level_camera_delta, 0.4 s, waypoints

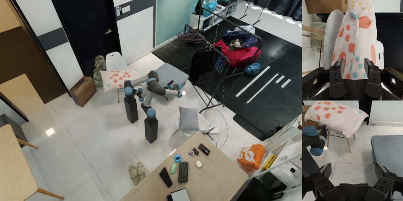R 223 1968 1740, -60 57 55, 68 1 73, 82. L -358 2237 1935, -74 0 67, 0 -100 0, 40. Camera 2728, 0 80 60, 100 0 0

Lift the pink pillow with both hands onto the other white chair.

R500500500500499500501 L496498524500498499501
